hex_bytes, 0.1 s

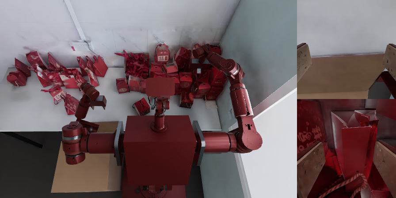R 367 1078 823, 1 99 13, -100 0 5, 48. L -361 1118 532, 1 100 0, 100 -1 -2, 74. Camera 1245, 0 88 47, 100 0 0

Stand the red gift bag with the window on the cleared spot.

8067FB8078008008005A9800800800800800800005
